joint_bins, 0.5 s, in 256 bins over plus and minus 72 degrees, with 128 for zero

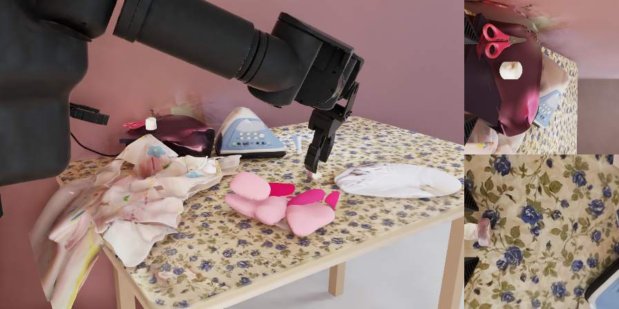R joints -66 -28 72 -58 1 11 60, 645 -122 56, 24 33 -91, 95 13 30, 48. L joints 78 23 29 -146 32 -2 -3, 279 316 160, 92 -13 -37, -14 -99 -1, 72. Camera -278 -807 455, 64 70 -32, 74 -68 0

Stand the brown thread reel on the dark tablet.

129 138 129 148 129 117 124 115 128 128 128 128 128 128 128 174
